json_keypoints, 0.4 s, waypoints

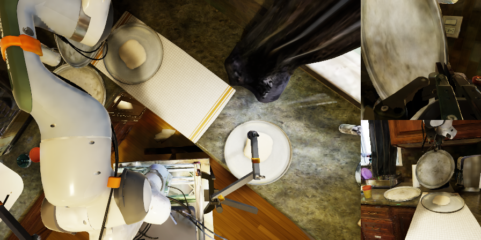R 685 242 417, 25 76 -60, 12 59 80, 4. Camera 331 -191 900, 0 7 -100, 6 -100 -7
{"arm": {"points": [655.0, 150.2, 489.4, 683.1, 234.5, 407.8, 686.0, 248.8, 427.1]}}

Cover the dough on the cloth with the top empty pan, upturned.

{"arm": {"points": [676.6, 153.7, 473.5, 707.8, 240.0, 395.5, 711.8, 251.1, 412.0]}}
